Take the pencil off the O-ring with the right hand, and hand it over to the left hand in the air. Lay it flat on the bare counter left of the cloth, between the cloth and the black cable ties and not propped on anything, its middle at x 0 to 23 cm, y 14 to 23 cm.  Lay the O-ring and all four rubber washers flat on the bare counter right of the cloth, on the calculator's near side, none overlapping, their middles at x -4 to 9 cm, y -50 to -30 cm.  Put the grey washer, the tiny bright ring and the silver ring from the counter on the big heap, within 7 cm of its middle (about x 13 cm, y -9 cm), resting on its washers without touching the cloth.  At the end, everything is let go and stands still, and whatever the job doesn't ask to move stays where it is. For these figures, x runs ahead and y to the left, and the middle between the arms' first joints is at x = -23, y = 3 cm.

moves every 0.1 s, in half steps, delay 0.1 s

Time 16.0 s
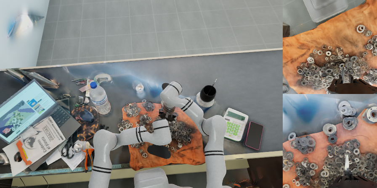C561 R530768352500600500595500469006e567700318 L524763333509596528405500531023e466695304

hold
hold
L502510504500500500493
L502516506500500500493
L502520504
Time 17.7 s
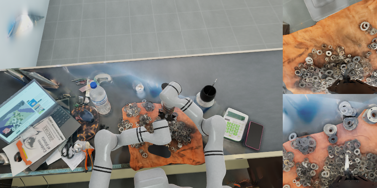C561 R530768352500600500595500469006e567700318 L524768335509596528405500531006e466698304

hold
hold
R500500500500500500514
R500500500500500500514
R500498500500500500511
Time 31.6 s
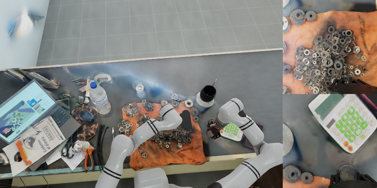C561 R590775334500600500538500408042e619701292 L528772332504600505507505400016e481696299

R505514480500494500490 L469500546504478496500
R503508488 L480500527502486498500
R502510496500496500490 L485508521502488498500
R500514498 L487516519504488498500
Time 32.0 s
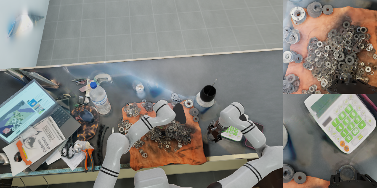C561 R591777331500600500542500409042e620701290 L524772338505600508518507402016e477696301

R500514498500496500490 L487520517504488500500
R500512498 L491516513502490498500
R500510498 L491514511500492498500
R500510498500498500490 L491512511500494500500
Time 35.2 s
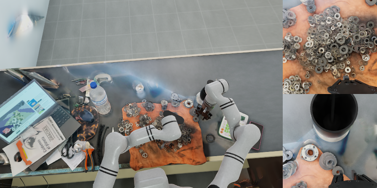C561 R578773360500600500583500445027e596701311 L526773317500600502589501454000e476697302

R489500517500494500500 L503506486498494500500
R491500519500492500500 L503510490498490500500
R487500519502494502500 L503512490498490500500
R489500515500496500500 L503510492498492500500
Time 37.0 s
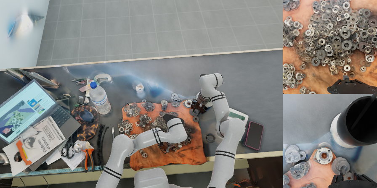C561 R574773367500600500588500453027e584699316 L527779315490600498594508467000e485700298

L500518496499500514500
L500520496
L500514500
L500510500
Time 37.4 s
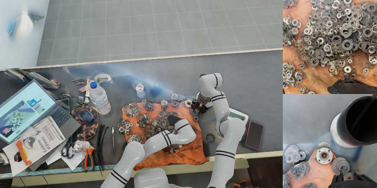C561 R574773367500600500588500453027e584699316 L527782314485599498593514467000e493701293

L500506502
hold
L494502502
L490500499
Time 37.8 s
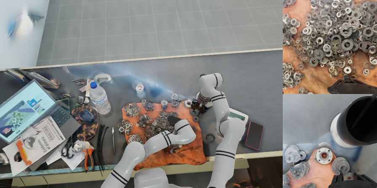C561 R574773367500600500588500453027e584699316 L527782314485599498593514467000e492701294

L486500499
L484500501
L490492503503500492500
L496484502503500482500
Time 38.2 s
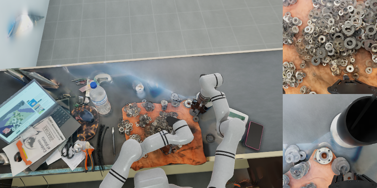C561 R574773367500600500588500453027e584699316 L525782313486599499594513468000e486702297

L501490508501502478516e428490535
L505498510501502478516e434496526
L503498510503500486512
L500500504
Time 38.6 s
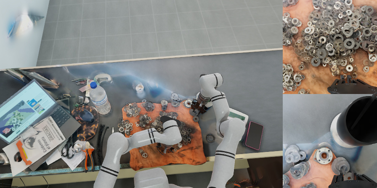C561 R574773367500600500588500453027e584699316 L526781314500600500594500467015e476701302

hold
hold
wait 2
R500518506 L502504502
R501534512 L502508502
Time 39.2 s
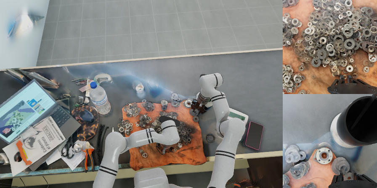C561 R575774367500600500588500453027e584700316 L526781314500600500594500467015e474702303

R499532508 L500508500
R498522502 L500506498
R498516500 L500504500
R498510500 L500504500
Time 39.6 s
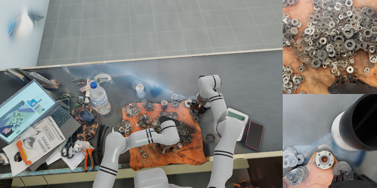C561 R575779368500600500588500453027e583702317 L526782315500600500594500467015e474702303

R498506500 L500504498
L500504498
R500504500500500500484 L500506500500500500492
R500504500500502500484 L500506500500500500492
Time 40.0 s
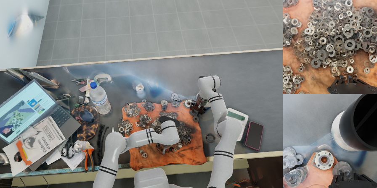C561 R575780368500600500588500453022e583703317 L526782315500600501594500467011e474702303

R500504500500502500490 L500504498
R500504500500500500493 L502504498
R500496498500500500493 L502496498
R500488498500500500493 L500490498
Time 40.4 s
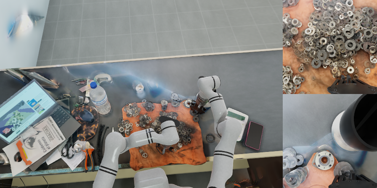C561 R574780368500600500588500453019e582702317 L526782315500600501594500467010e474701303

R500462500 L500464498
R498438504 L500438500
R498454504 L502456502
R498482502 L500484504
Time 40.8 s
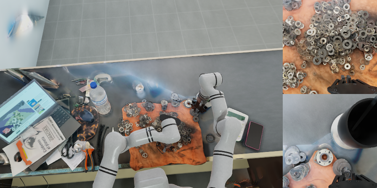C561 R575772368500600500588500453019e581699317 L526774314501600500594500467010e475698302

hold
hold
hold
R516498475 L499496512502508500500
R529496450 L500496526504514500500
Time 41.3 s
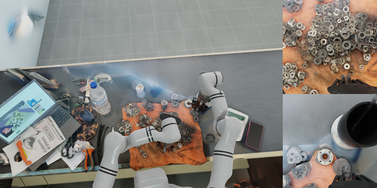C561 R574772367500600500588501452019e585698315 L526774315500600501593500464010e475697302

R548496435 L500496534504514500500
R535496458 L500498524502508500500
R533498458 L501498522504510500500
R533498448 L500498528504516498500
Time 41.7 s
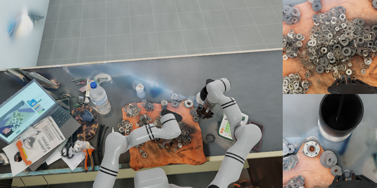C561 R581771356500600500588500453019e601700308 L526773321501600503589501455010e476696301

R544500437 L502498532504516498500
R531500458 L500498524504508500500
R531500458 L501498522504508500500
R531498448 L500498526504514498500
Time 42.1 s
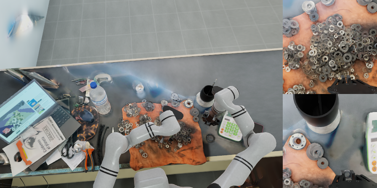C561 R587771346500600500588500453019e611699300 L526773326502600505585501447010e477696301

R542500437 L500498534504514498500
R529500458 L500498524504510500500
R531500458 L500498524504510500500
R531498450 L502500526504516500500
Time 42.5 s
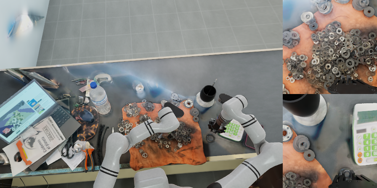C561 R593771336500600500588501453019e619698291 L526772331503600508579502438010e477696301

R542500437 L500498534504514498500
R529500458 L501500520502508498500
R531504456e521500455 L501502522504508500500
R531504448e524498439 L502504528504516500500
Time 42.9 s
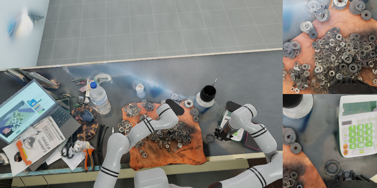C561 R599770326500600501588501453019e625696280 L526772337504599510573504431010e479696300

R540508437 L502506530504514500500
R529506456 L501506520504508500500
R518520471 L501512510504508498500
R509530483 L500516506502510498500
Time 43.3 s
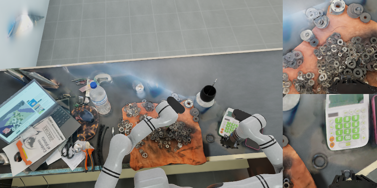C561 R605773316500600500588500452019e628696270 L527773341506599512566505425010e480696300

R509530487 L495516508502508500500
R507524490 L497512508502506500500
R505520492 L500510504502506500500
R502516494 L500510504
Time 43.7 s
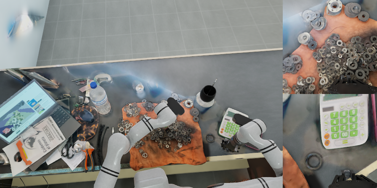C561 R607778314500600500588500452019e629698267 L527775342507599513563506422010e478698301

R502512496 L500508502500504500500
R502512496 L500508502
R502512496 L500508502502504500500
R500508498 L500508502
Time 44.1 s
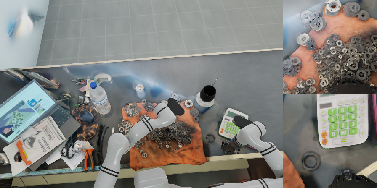C561 R608781313500600500588500452019e630699265 L527777343507599514560507420010e477699301

R500506500 L498506502
R500508502 L498506502
R500506502500500500514 L498506502500500500506
R498502500500500500510 L498504502500500500506
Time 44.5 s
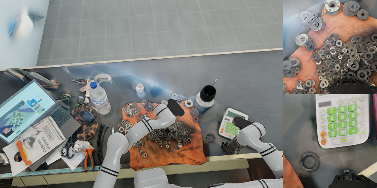C561 R608782312500600500588500452022e630700265 L527778343508599514560507420011e477699302

R498500502500500500506 L498502500
hold
hold
hold
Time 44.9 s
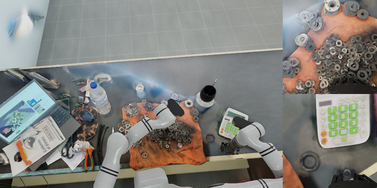C561 R607782313500600500588500452029e629699267 L527778343507599514560507420015e476698302

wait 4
R491460515 L494464498
R482420531 L486430495
R470436554 L472436492
R464474564 L459462487
R458490565 L449476485
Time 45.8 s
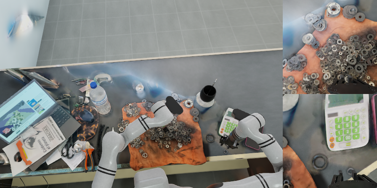C561 R603772321501600499587499451029e626696275 L521768341507599514560507420015e471694303

R469492546 L467484490
R469496546502496502517 L465490490
R466500554500498500517 L455492483
R453498567502498502511 L443492482
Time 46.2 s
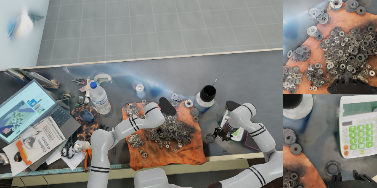C561 R597771331501600499588499452043e622698286 L513765338507599514560507420015e461693304

R467496544 L463494490
R469498542 L463494488
R467500552 L455494483
R454498563 L445494482
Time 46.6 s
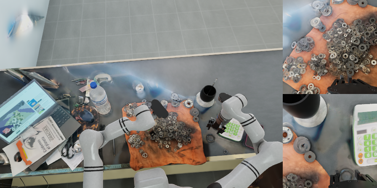C561 R591771342500600499588500452045e615700297 L504765335507599514560507420015e451694304

R467498542 L463494490e466510498
R469500542 L463494488e466512496
R466504554 L453496483
R456504561 L447496482
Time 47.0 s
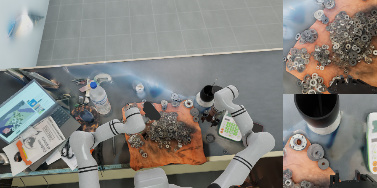C561 R585771352500600499588499452045e606700305 L496764332507599514559507420015e442695304

R465502542 L463496490
R472504534 L469496490
R478506533 L471494488
R476506530 L473496490
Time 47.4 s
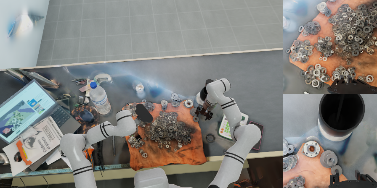C561 R579772360500600500588500452045e596700311 L488763329507599514560507420015e435695302

R480504525 L478496493
R485502521 L482496495
R487502517 L486496495
R489502515 L488498495
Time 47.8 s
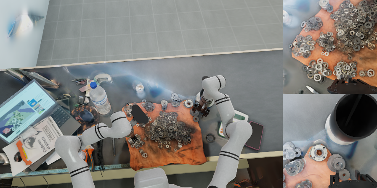C561 R576773364500600500588500452045e589700314 L485762328507599514560507420015e431695300

R491502513 L490498495
R491502513 L490498495
R491502511 L490498495
R491502509 L492498497
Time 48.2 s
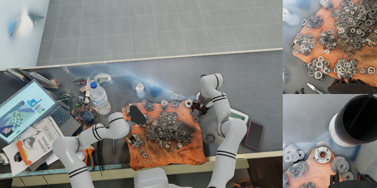C561 R575773366500600500588500452045e585700316 L483762327507599514560507420015e429695300

R496502506 L496498498
hold
hold
hold
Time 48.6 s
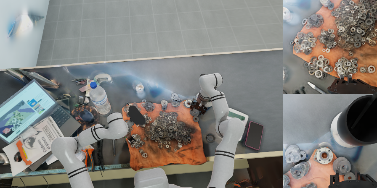C561 R574774367500600500588500453045e583700316 L482762327507599514560507420015e428695299

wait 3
R504518506
R509536511
R506534504
R502524500
R500514500
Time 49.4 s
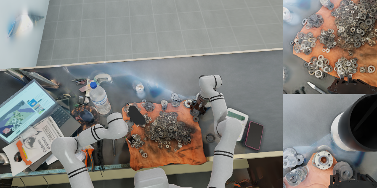C561 R575779369500600500588500453045e583702317 L482762327507599514560507420015e428695299

R500510498
R502506498500500500481
R500502500500500500481
R500500500500502500488
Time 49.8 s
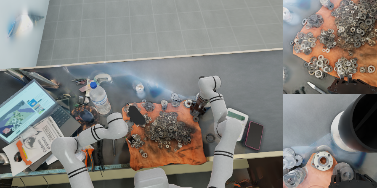C561 R575781368500600500588500453035e583703317 L482762327507599514560507420015e428695299

R500500500500500500492
R500494500500500500492
R500486500500500500492
R500460500
R500440500
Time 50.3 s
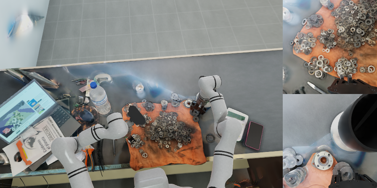C561 R575777368500600499588500453035e582701317 L482762327507599514560507420015e428695299

R498456502
R500484502
hold
hold
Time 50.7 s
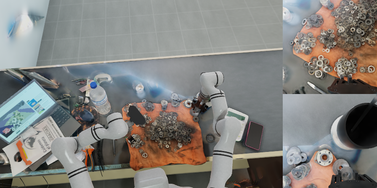C561 R575772368500600500588500453035e581698317 L482762327507599514560507420015e428695299

hold
hold
R516498475
R531496450
R546496443
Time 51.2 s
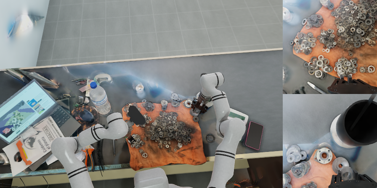C561 R577771364500600500588500453035e588699314 L482762327507599514560507420015e428695299

R548496445
R544496443
R544498445
R542500445
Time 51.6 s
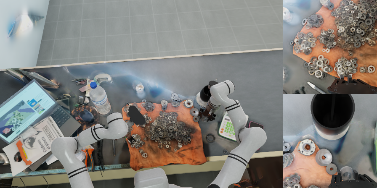C561 R585771353500600500588500453035e605700306 L482762327507599514560507420015e428695299

R542500443
R542500447
R542500447
R542500443
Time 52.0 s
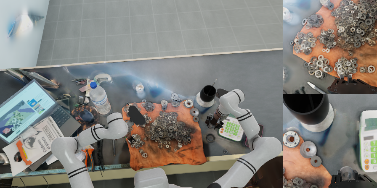C561 R592771341500600500588500453035e615700296 L482762327507599514560507420015e428695299

R540500444
R540504444
R540506444
R537508448
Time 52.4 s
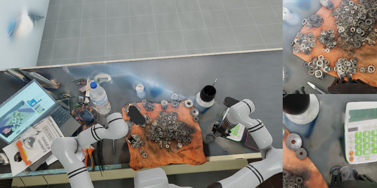C561 R600771330500600500588500453035e622698285 L482762327507599514560507420015e428695299

R524504470
R513516483
R507526490
R507528488
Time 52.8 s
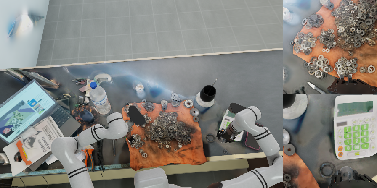C561 R603775325500600500588500453035e626698279 L482762327507599514560507420015e428695299

R505522490
R505518492
R502516496
R502514496
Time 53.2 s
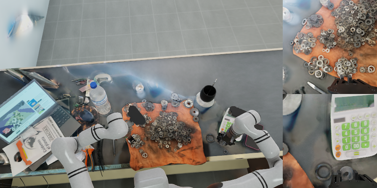C561 R604778324500600500588500453035e627700277 L482762327507599514560507420015e428695299

R502512496
R502510496
R502510498
R500510498e502514498
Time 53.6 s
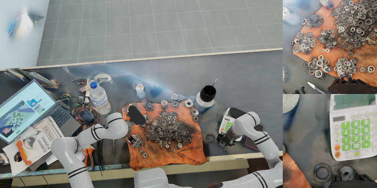C561 R605781323500600500588500453035e627701276 L482762327507599514560507420015e428695299

R500504498500500500514
R498500498500500500510
R500500500500500500506
hold
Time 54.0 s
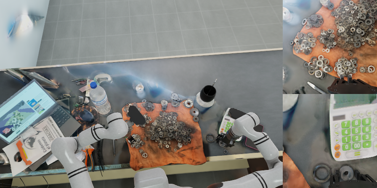C561 R605781323500600500588500453045e627701277 L482762327507599514560507420015e428695299

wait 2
R489462511500494500500
R480426523500486500500
R463442546504484500500
R454474553502486500500
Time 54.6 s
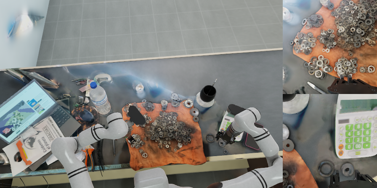C561 R601772327500600500591500459045e624699282 L482762327507599514560507420015e428695299

R450490553500486500500
R448494555502486500500
R446498555500486502500
R448500553500488502500
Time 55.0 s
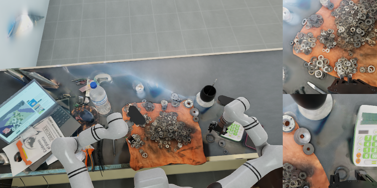C561 R592771338500600500595500468045e617700294 L482762327507599514560507420015e428695299

R448504553500488500500
R448506553500486500500
R451506549502488502500
R468504530502492502500
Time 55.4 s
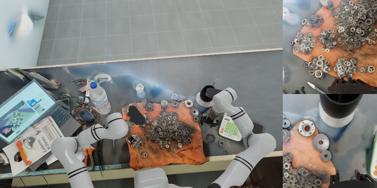C561 R582772348500600500597500476045e608702304 L482762327507599514560507420015e428695299

R476508523500494500500
R478510525500494498500
R474508524
R479506519500496500500
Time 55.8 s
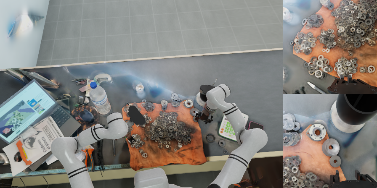C561 R578773353500600500598500480045e603702308 L482762327507599514560507420015e428695299

R485504515500496500500
R487504513
R489504511500496500500
R489504511
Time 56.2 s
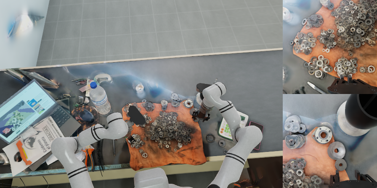C561 R576774355500600500598500482045e599703310 L482762327507599514560507420015e428695299

R489504511
R489504511500498500500
R493502508
R496500504
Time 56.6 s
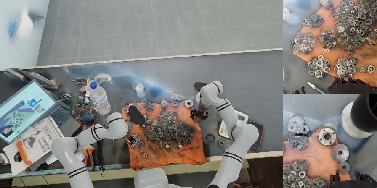C561 R574775357500600500599500483045e597703311 L482762327507599514560507420015e428695299

hold
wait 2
R502516506
R501532512
R501532508
